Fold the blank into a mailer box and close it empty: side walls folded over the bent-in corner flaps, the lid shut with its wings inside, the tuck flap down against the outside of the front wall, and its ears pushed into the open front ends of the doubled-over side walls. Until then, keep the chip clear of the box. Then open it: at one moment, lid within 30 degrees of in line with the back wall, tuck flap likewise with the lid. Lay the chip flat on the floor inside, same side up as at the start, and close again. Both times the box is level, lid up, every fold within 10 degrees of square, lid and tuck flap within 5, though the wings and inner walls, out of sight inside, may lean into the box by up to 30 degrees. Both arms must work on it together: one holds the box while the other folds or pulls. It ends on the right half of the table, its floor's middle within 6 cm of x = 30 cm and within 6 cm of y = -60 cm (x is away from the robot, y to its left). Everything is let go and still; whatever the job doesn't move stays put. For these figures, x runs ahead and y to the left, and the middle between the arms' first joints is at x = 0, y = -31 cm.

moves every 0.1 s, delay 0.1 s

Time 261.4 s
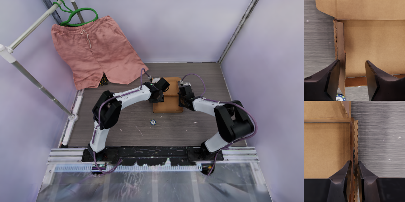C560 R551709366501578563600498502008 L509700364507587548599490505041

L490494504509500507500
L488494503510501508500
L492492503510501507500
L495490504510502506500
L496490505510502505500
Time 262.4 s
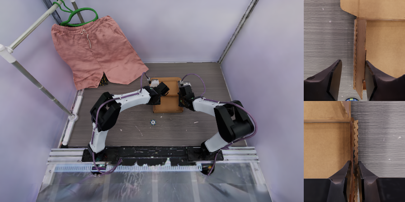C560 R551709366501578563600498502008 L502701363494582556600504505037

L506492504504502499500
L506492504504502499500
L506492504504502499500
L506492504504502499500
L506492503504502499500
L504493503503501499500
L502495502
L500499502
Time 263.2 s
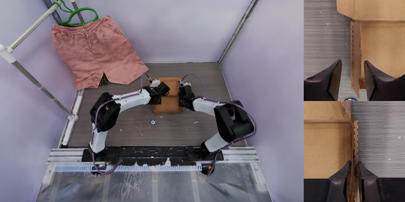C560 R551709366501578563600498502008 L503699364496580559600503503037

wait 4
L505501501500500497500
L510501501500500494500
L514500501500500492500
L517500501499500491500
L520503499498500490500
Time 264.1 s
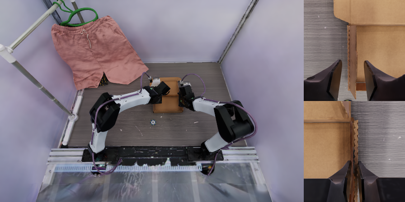C560 R551709366501578563600498502008 L505698366498579561600499503037

L523505498498500488500
L521508497498500490500
L518512496497500493500
L515515494497500496500
L514518494496500497500
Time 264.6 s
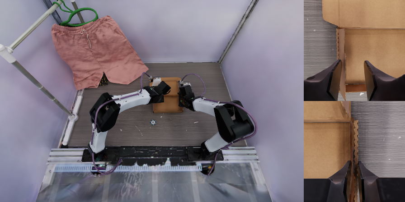C560 R551709366501578563600498502008 L510697366504578563600492504037

L513521495496501498500
L511524496496501498500
L509525496496500499500
L508526495496500499500
L507525494495500499500
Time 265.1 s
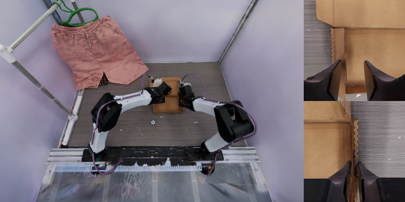C560 R551709366501578563600498502008 L511699367505577563599490504037

L505524494495501500500
L504522493495501500500
L503521493495501500500
L503521492495501500500
L503521492495501501500
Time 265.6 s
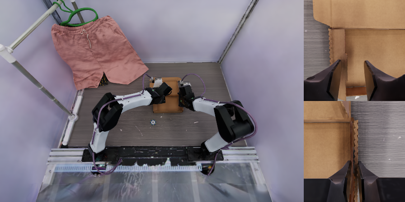C560 R551709366501578563600498502008 L512700367506577563599490503037

L502519493495500501500
L502514494496500500500
L502506496
hold
L500497500
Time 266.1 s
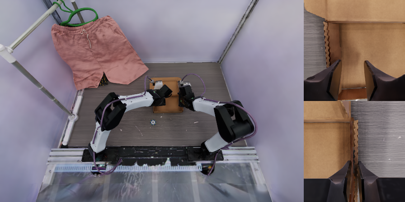C560 R551709366501578563600498502008 L513705365506580559599490504037

L499497501
L499497501
L499497501
L499497501
L499497501
L499497501
L499497501
L499497501
L499497501
L499497501
L499498501
L500498501
L500498501
L500498501
L500498501
L500498501
L500498501
L497489499500500501500
L494481498499500502500
L495479500500500504500
L498476503502500504500
L493480506504500505500
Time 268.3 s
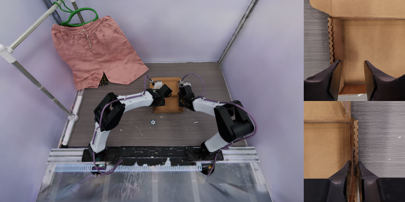C560 R551709366501578563600498502008 L512703364503582558600493504037

L483486506505500507500
L476490503505501509500
L471493502505501510500
L476497500504500508500
L485499501502500506500
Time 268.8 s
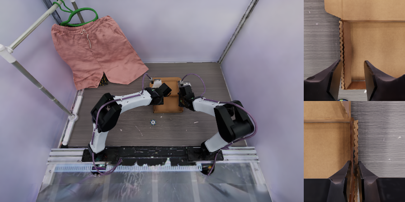C560 R551709366501578563600498502008 L506700363499579561600500503037

L492499504502500503500
L495499505
L496503505
L496508506502500501500
L496512506
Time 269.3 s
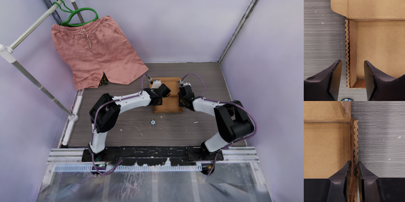C560 R551709366501578563600498502008 L505700363498579561600500502037

L496517505
L497517506
L497518506
L497517506
L496518505
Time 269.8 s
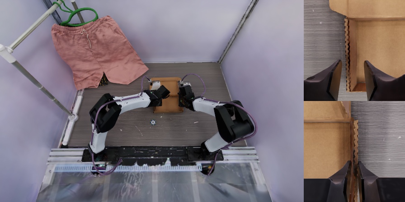C560 R551709366501578563600498502008 L505703363499578562600499502037

L496519505501499503500
L495521505500499503500
L494522504500499504500
L493522503499499504500
L492520502499499505500
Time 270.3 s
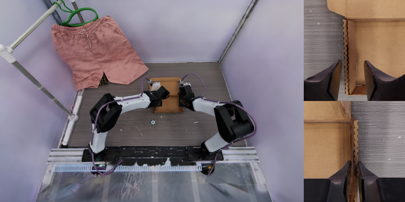C560 R551709366501578563600498502008 L506704363500578563600498502037

L493518503499499505494
L493517503500499504494
L493517503500499504489
L494516503500499504489
L494514503499500504491
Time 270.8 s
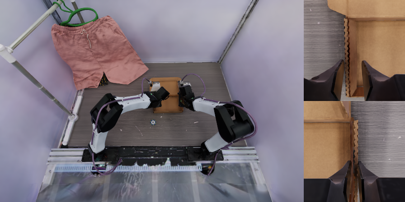C560 R551709366501578563600498502008 L505706363498578563600500503024

L496509502
L497503502
L500498501
L500498500
hold
